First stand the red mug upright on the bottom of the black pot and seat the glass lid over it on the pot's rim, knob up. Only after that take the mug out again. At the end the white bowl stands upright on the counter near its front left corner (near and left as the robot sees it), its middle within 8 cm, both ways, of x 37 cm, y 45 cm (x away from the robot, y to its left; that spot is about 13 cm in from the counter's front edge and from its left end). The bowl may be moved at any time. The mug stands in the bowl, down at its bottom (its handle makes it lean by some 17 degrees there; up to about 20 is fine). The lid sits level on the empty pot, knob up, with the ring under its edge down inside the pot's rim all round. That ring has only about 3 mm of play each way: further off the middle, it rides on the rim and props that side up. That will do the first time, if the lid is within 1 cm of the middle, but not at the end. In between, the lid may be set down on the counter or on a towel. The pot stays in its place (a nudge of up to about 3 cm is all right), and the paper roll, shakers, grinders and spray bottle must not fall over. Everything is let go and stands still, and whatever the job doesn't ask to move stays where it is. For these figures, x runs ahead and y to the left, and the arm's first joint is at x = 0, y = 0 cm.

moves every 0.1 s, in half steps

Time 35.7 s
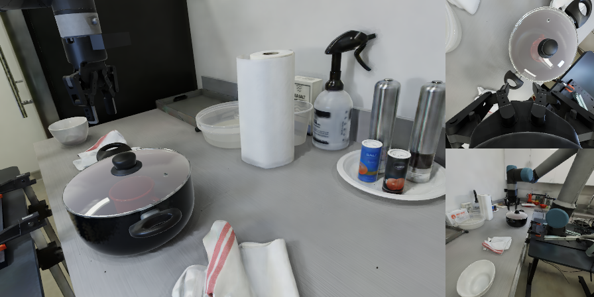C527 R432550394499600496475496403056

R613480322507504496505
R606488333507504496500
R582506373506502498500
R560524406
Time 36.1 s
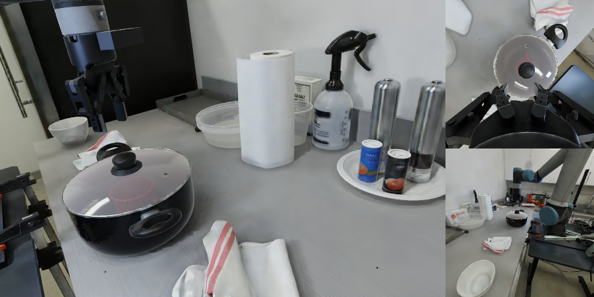C527 R444549375499600499474499403060

R538530443
R522530467
R512522483
R505514491
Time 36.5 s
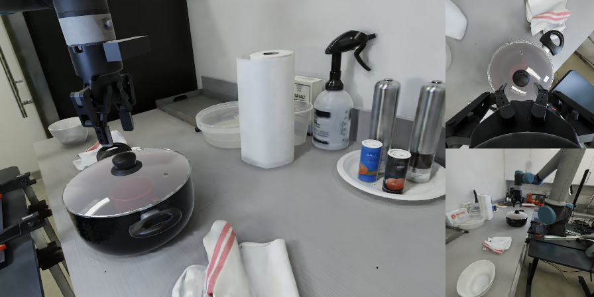C527 R448552369500600500474500403061

R503508495
R502504496
hold
hold
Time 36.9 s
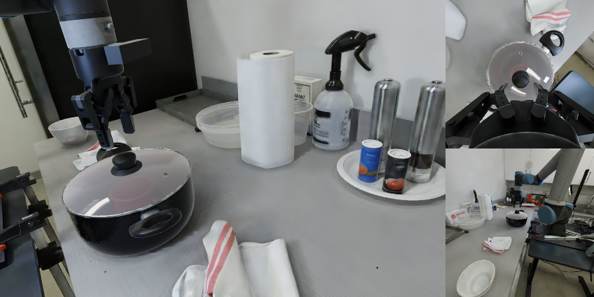C527 R448553369500600500474500403061

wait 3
R498516501
R499534498
R499550498
R499562498
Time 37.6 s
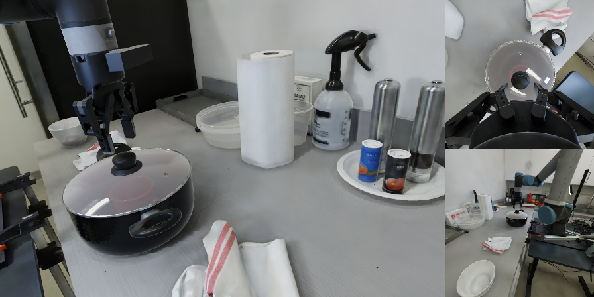C527 R448556369500600500474500403061

R499560498
R500556500
R500544500
R500536500
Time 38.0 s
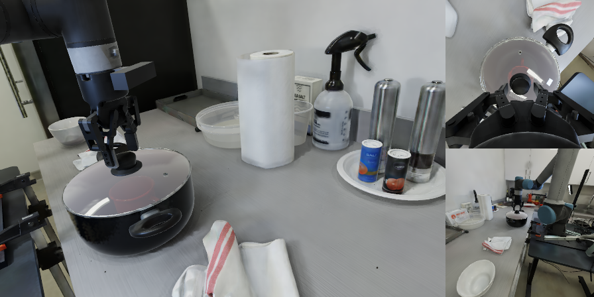C527 R448562369500600500474500403061

R500524500
R500514500
R500506500500500500460
R500500500500500500460
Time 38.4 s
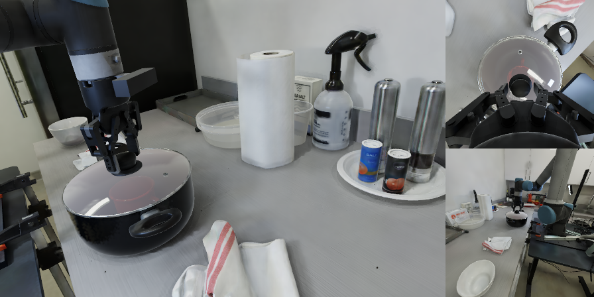C527 R448565369500600500474500403061

R500498500500500500460
hold
R500496500499500498460
R500494500499500498460
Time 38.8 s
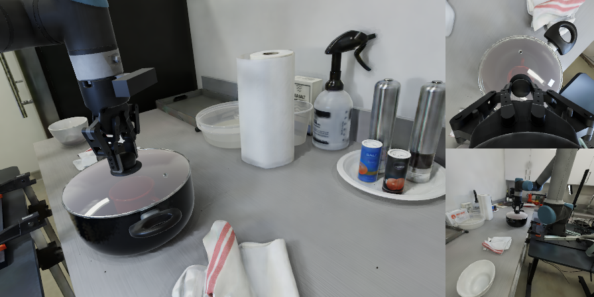C527 R448565369500600500474500403043

R500468500499500498460
R500442500500500500460
R498406504
R498376507
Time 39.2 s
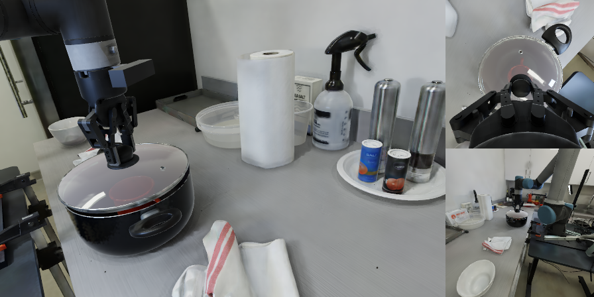C527 R447559368499600500474500403042

R483382524
R469394541
R439426576
R414452607503500497490
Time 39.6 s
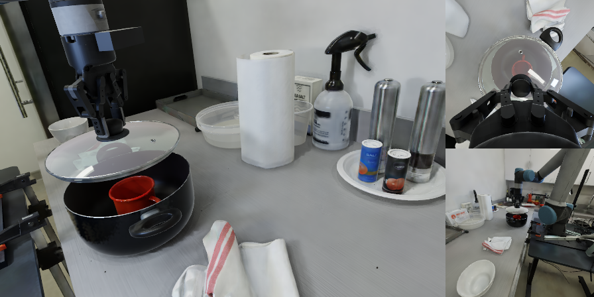C527 R444547373499600500474500404042

R390472634
R374484653
R363492661504500499490
R359494668
